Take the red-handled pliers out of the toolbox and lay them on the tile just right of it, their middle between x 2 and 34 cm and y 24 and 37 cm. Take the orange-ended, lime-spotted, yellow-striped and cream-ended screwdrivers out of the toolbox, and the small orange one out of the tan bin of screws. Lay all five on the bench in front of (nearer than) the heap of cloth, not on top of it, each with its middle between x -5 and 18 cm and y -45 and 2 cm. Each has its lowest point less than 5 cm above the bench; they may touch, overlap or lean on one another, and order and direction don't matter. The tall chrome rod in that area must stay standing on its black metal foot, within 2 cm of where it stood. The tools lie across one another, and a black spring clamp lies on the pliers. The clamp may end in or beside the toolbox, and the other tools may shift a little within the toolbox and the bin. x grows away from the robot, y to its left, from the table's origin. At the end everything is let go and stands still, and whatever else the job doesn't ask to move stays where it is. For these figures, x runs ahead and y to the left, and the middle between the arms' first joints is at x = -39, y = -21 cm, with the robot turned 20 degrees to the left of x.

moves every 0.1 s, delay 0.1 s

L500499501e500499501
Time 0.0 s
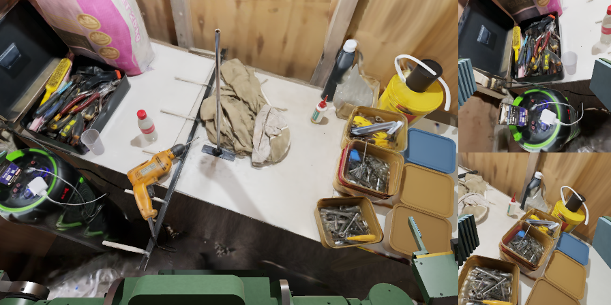C564 R608656291502535594594467510086e675675211 L369655328499560580588539472086e303656257

R501502501 L500496505498500499500e501497503
R501502501 L500495510496501499500e503493506
L501494515494502499500e504490509
L501493522492503499500e507487513
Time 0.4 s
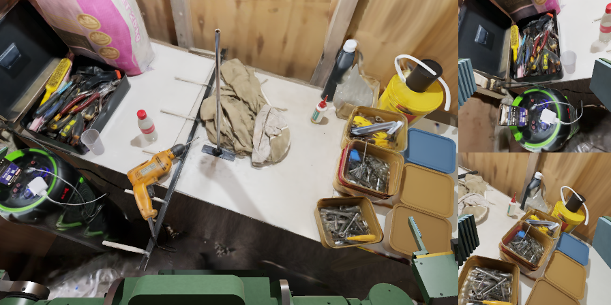C564 R608656291502535594594467510086e675675211 L370654331501564577587537468086e304654259

L502493528491503499500e509485518
L502495534490503499500e511484522
L502499540489503499500e513484526
L502503545488503498500e516485531
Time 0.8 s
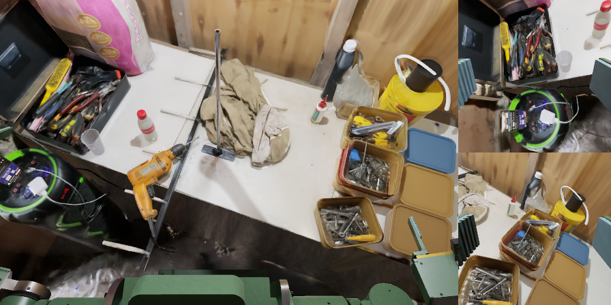C564 R608656291502535594594467510086e675675211 L371652344505574567585532458086e308647268

L501508550487503498500e519487535
L501515555487503499500e521490538
L501522557487503499500e524493541
L500530558487502499500e526498542
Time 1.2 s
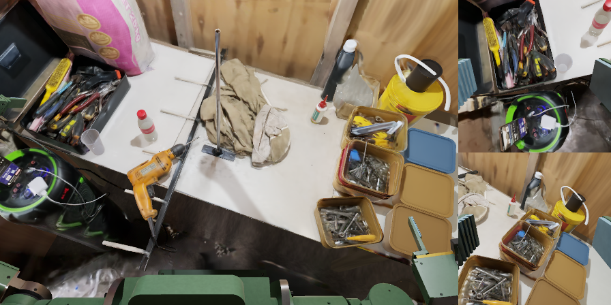C564 R608656291502535594594467510086e675675211 L371656367510586551583522448086e317642284

L499537558488502499500e528503543
L499544556489502500500e529508543
L498550552489501500500e531512543
L497555547489501501500e532517541
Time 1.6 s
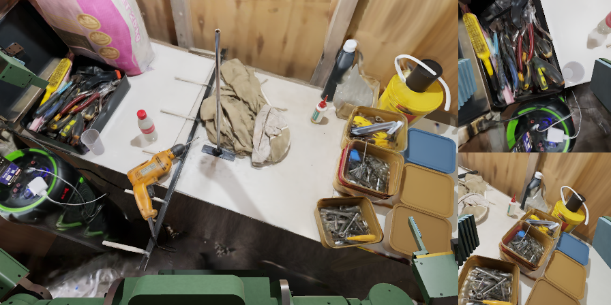C564 R608656291502535594594467510086e675675211 L371673392512593534580511441086e329644302

L497558542490501501500e532520539
L497559536491501501500e532523535
L496558529492500502500e531524531
L496556523493500502500e529525527
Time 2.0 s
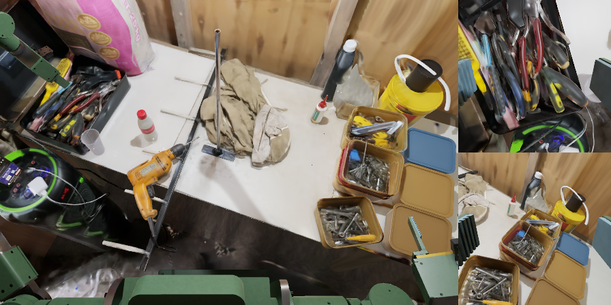C564 R608656291502535594594467510086e675675211 L370698409511597520578504438086e343653319

L496552518493501501500e527524523
L496546513494501501500e525522519
L497539509496500502500e520520514
L497531506497500502500e516517510
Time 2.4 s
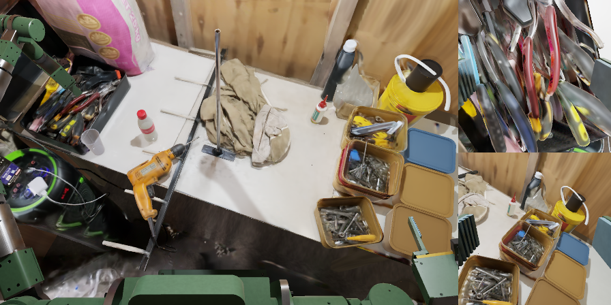C564 R608656291502535594594467510086e675675211 L369720416509599511577500436086e354663328

L497521504e512512507
L497512502499499500500e507506504
L497503501e505501502
L497498501
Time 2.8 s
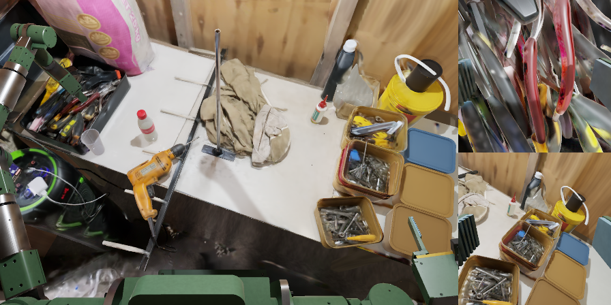C564 R608656291502535594594467510086e675675211 L369729418507599508576499435086e358668331

L497497500
L497497500
L497498500
L498498500
L498498500
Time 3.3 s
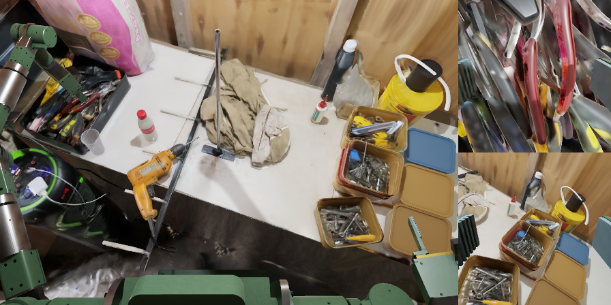C564 R608656291502535594594467510086e675675211 L369729418507599508576499435086e358668331

hold
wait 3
L500504501500500500460
L500508501500500500460
L500508500500500500460
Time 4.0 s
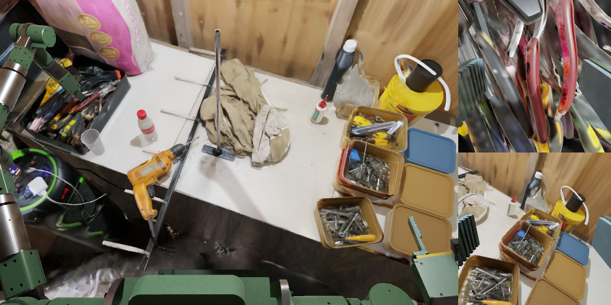C564 R608656291502535594594467510086e675675211 L368730418507599508577500436060e358668331

L500508500499500500477
L499508500499500500490
L500507500
L500506500
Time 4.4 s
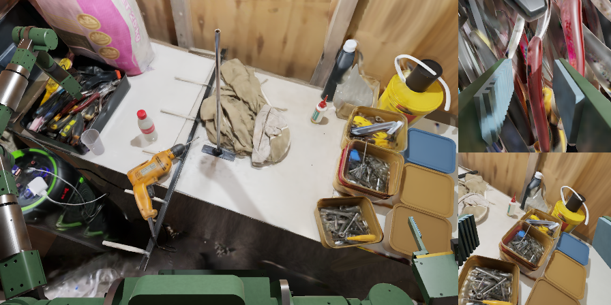C564 R608656291502535594594467510086e675675211 L368733418507599507577499436029e358670331

L500505501
L500505501
L500505500
L500504500
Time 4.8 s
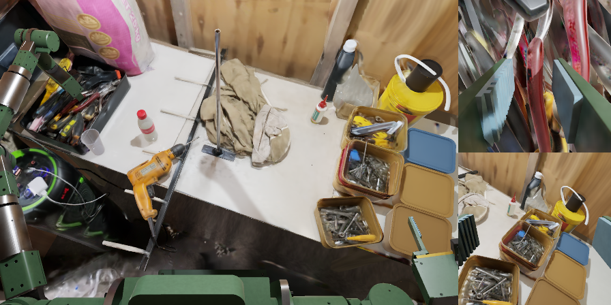C564 R608656291502535594594467510086e675675211 L368735419508599507577499436029e358671331

L499504500
L500504500
L500502500
L500502500
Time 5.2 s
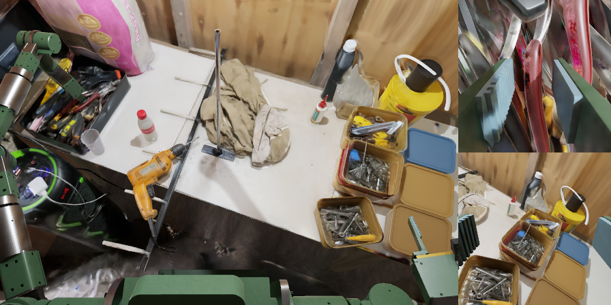C564 R608656291502535594594467510086e675675211 L368736419508599507577499436029e358672331

L500503500
L500503500
L500503500
L499503500
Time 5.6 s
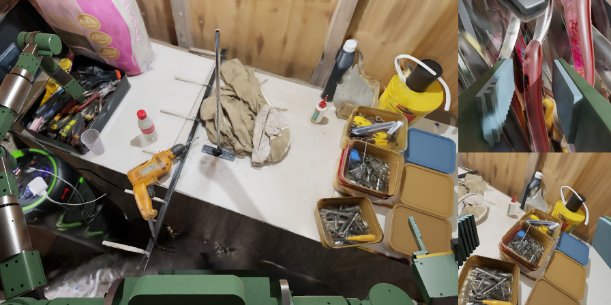C564 R608656291502535594594467510086e675675211 L369737419508599507577499436029e358672331

L499503500
L500503500
L500504500
L500504500
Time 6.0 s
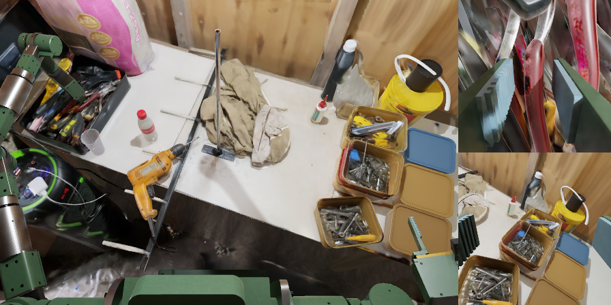C564 R608656291502535594594467510086e675675211 L368739419508599507577499436029e358673331

hold
hold
hold
hold
L500500500500500501472
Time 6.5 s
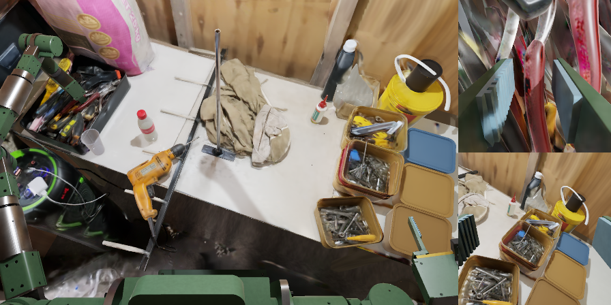C564 R608656291502535594594467510086e675675211 L368739419508599507577499436028e358673331

L500500500500500500472
L500501500500500500488
L500500500500500500488
L500500500500500500488
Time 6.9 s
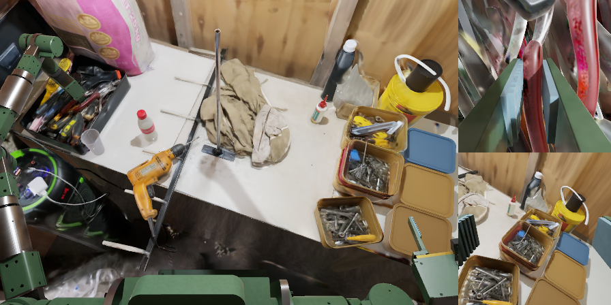C564 R608656291502535594594467510086e675675211 L368739419507599508577499436013e358673331

hold
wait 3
L499496496
L497493492
L496491491
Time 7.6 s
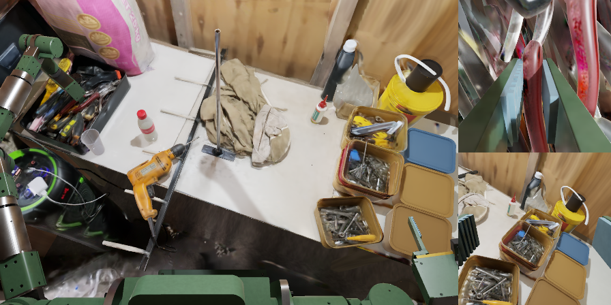C564 R608656291502535594594467510086e675675211 L368739418507599508577499436013e356673330

L496490492
L496490492
L496491492
L496491491
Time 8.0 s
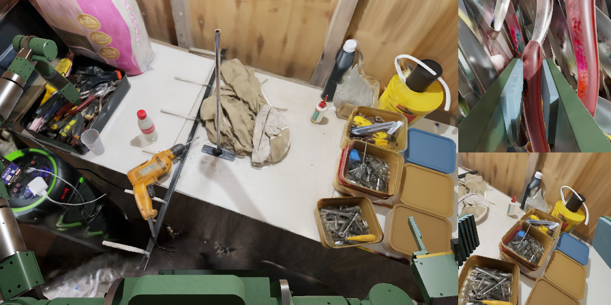C564 R608656291502535594594467510086e675675211 L366736413507600507577499436013e350671327

L497490491
L497491491
L497491491
L497491491
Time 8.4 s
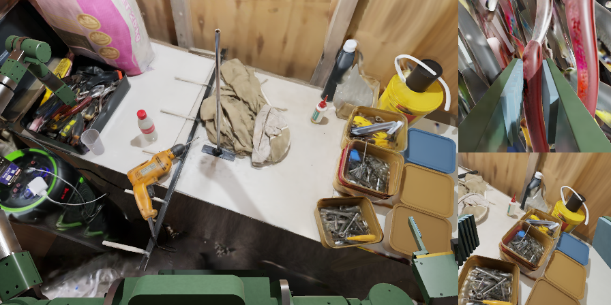C564 R608656291502535594594467510086e675675211 L365732409507600507577499436013e345669324

L497491491
L497490492
L498489494
L499488497
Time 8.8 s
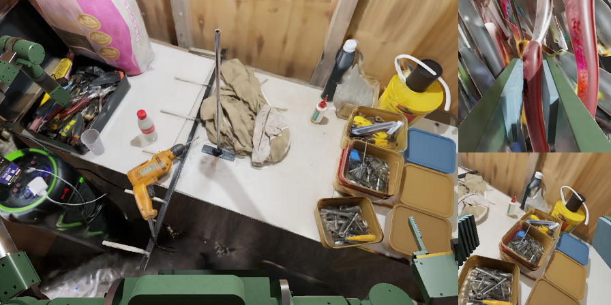C564 R608656291502535594594467510086e675675211 L364729405507600507577499436013e341667321

L500487499
L500492500
L499497501
hold
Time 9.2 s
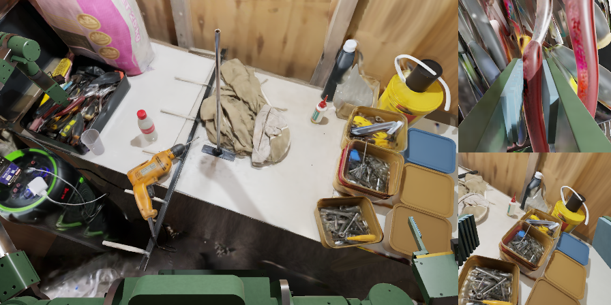C564 R608656291502535594594467510086e675675211 L364725405507600507577499436013e341666321

hold
hold
L511498503501499500490e503498502
L537495511504496498490e511494506
L566492517507494496490e520490511
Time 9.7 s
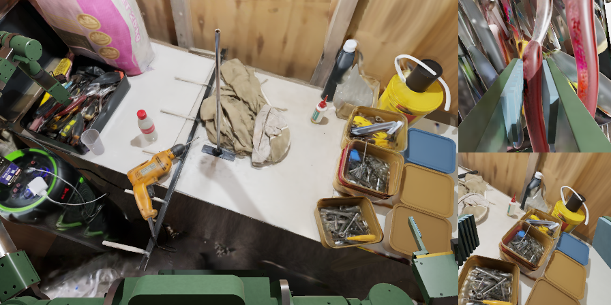C564 R608656291502535594594467510086e675675211 L368725406507599508578500438013e342665322

L580491515507494495490e525489513
L574492510505495495490e524489512
L549494505503497497490e517492507
L520497501e506497503
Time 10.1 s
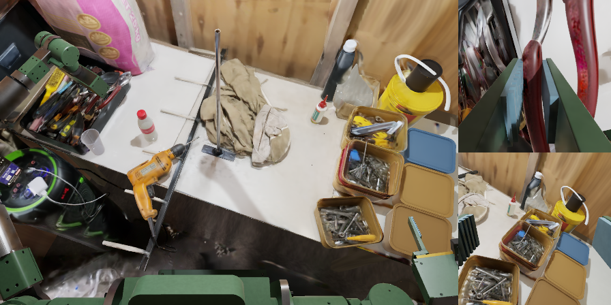C564 R608656291502535594594467510086e675675211 L398722412513598518583499445013e351661326

L502499500
hold
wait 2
L504511505500497500490e503506503
L514538514501492500490e512519510
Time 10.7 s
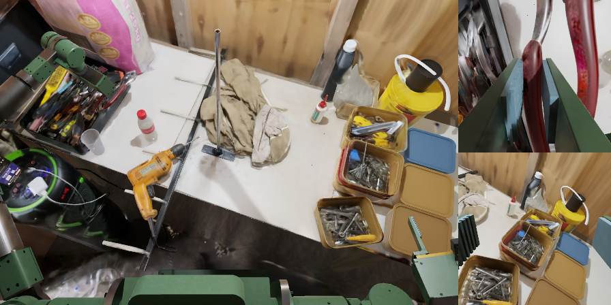C564 R608656291502535594594467510086e675675211 L401721412513597519584499446013e353662327

L525567520501488500490e521533516
L532582518501487500490e527541517
L532576512501489499490e525540513
L523551505501494499490e516528508
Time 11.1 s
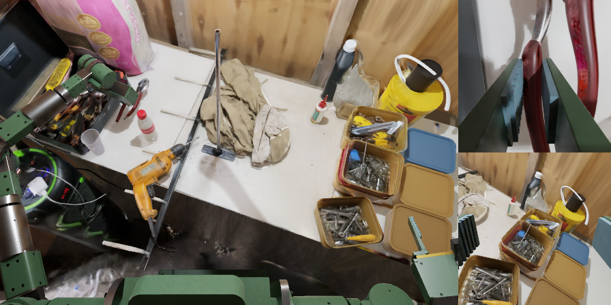C564 R608656291502535594594467510086e675675211 L411749420509597523593500462013e361673333

L510520501e506511503
L502504500
hold
hold
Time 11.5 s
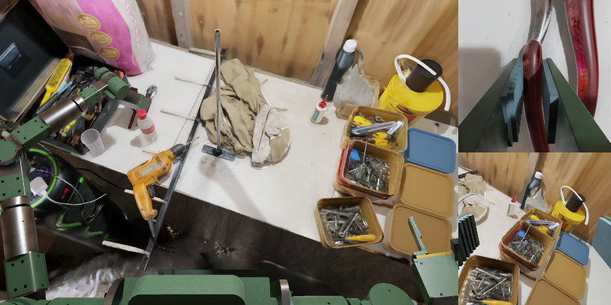C564 R608656291502535594594467510086e675675211 L416758421509597524594500466013e364679334

hold
L499495499500500500518
L499489498500500500518
L499487497500500500509
L499488497
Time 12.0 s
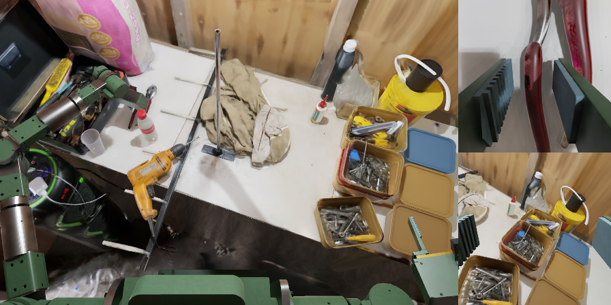C564 R608656291502535594594467510086e675675211 L415755420509597524594500465030e364678334

L499488497
L499488497
L499493498
hold
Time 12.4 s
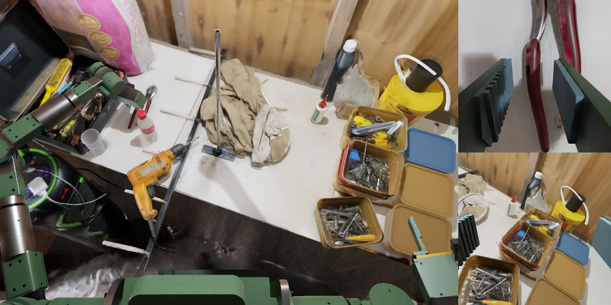C564 R608656291502535594594467510086e675675211 L415750419509597524594500465030e362675333

hold
hold
L496496495498497501500e499497499
L488482484495492503500e496490498
L479465471493486506500e492482495
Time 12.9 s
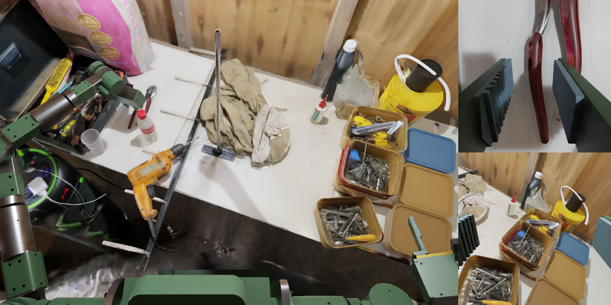C564 R608656291502535594594467510086e675675211 L413748417507597522595500469030e361674333

L471453463492482509500e490476493
L468449462493482511500e491476493
L472455467495485510500e492480493
L482471479497490506500e495487495
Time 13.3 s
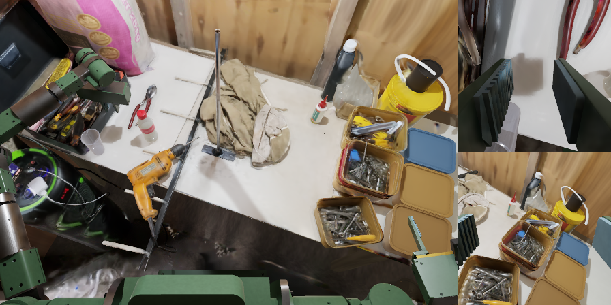C564 R608656291502535594594467510086e675675211 L402729401489599510599511494030e358665331

L493488492499496502500e498495498
L499497499
hold
hold
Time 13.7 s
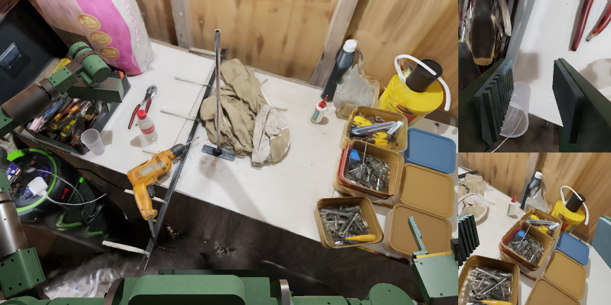C564 R608656291502535594594467510086e675675211 L398723398485599509599515500030e356663329

hold
L477506490497493504500e492507498
L434515468492478512500e477519493
L428515463491476514500e475521491
L466507482495489507500e489511496
L495502496
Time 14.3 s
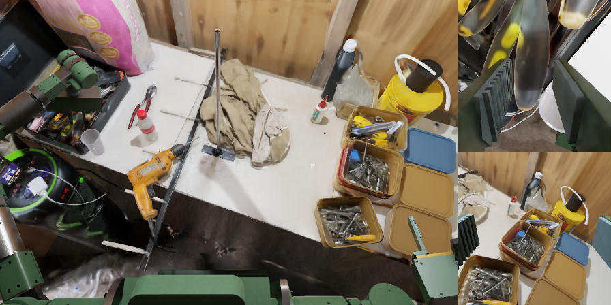C564 R608656291502535594594467510086e675675211 L377728387471595493593530522030e349668327

hold
hold
hold
L499503500500500500511
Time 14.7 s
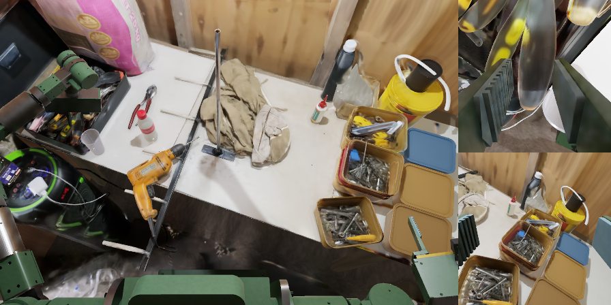C564 R608656291502535594594467510086e675675211 L376729387470595492592531523030e349669327

L498507500500500500511
L498507500
L498506500
L499506500
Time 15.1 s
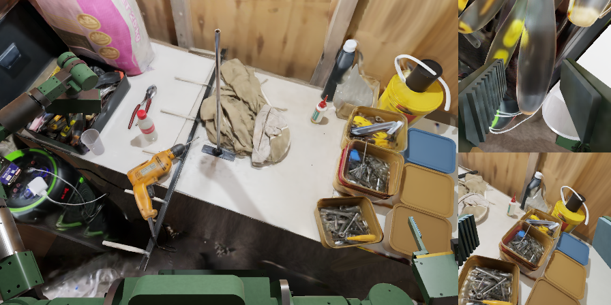C564 R608656291502535594594467510086e675675211 L376730387470595493592531523041e349670327

L499506500
L499505499
L499504499
L498504500
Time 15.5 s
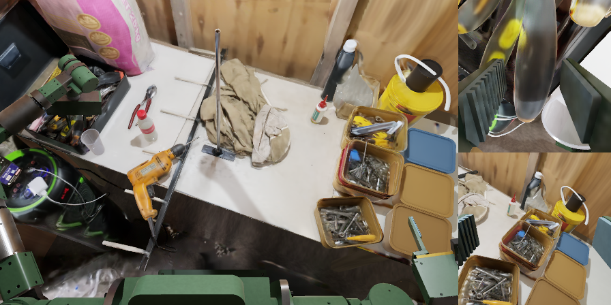C564 R608656291502535594594467510086e675675211 L376732387470595493592531523041e348671326

L499504500
L499504500
L499503500
L499503500
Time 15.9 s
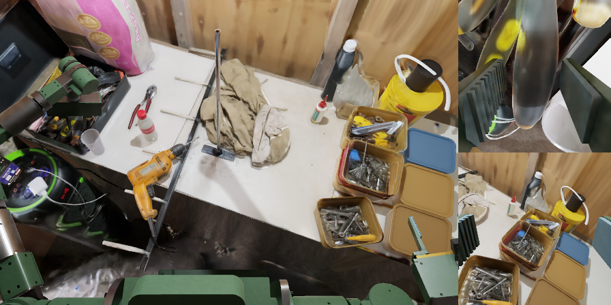C564 R608656291502535594594467510086e675675211 L375734387470595493592531523041e348672326

L500502500
L500502500
L499503500
L499503500
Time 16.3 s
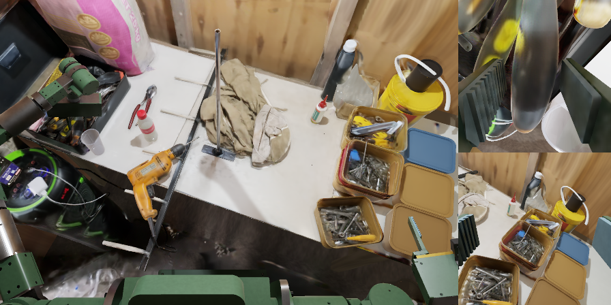C564 R608656291502535594594467510086e675675211 L375735387470595493592531523041e348672326

L499503500
L499503500
L499503500
L499503499
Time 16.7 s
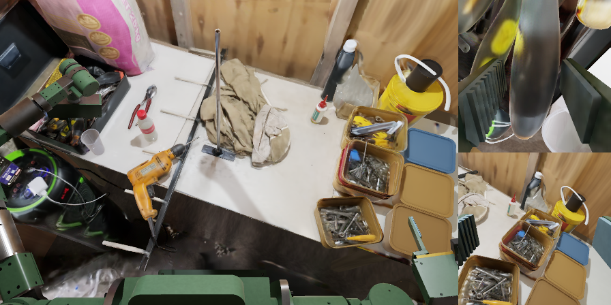C564 R608656291502535594594467510086e675675211 L375736387470595493592531523041e347673326

L500502499
hold
hold
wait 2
L500500500501500500460
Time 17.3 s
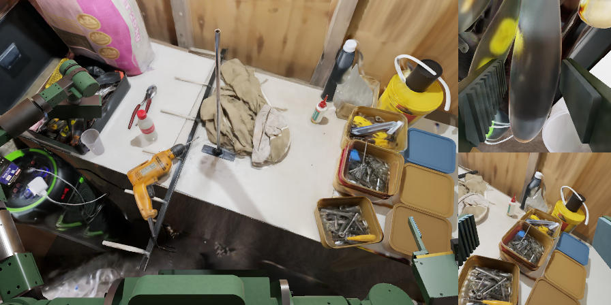C564 R608656291502535594594467510086e675675211 L374737386470595493592531523041e347673326

L499500500500500500460
L499500500500500500467
L500500500500500500467
L500500500500500500467
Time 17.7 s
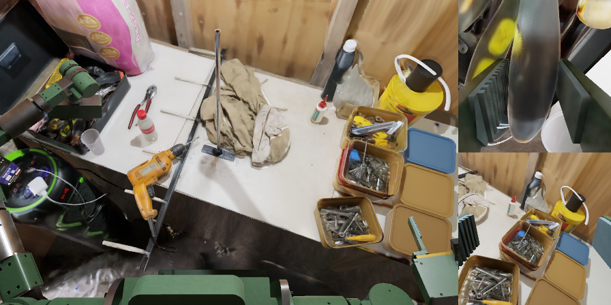C564 R608656291502535594594467510086e675675211 L374737386470595493592530523033e346673326

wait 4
L501495499498500494490
L502489498496499488490
L501488496496499488490
L502489494497499489490
L503491492499500492490
